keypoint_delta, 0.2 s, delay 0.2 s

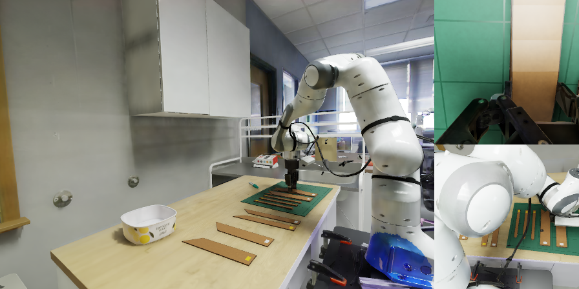R 399 340 1133, 1 100 -1, -64 0 -77, 51. Camera 362, 0 7 100, 100 4 0

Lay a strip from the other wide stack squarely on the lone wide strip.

R502501499473499472524500533
